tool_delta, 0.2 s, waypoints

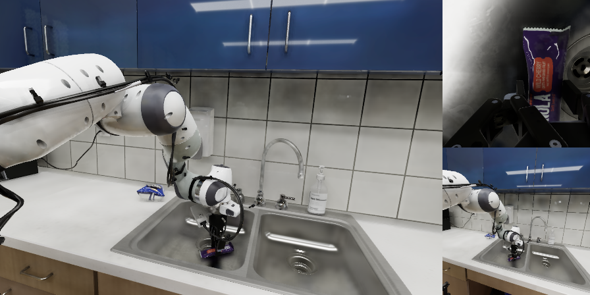R 8 546 789, -1 100 -2, -34 2 94, 47. Camera 433, 1 16 99, 100 -5 0

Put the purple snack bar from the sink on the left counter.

R497502501499498498459
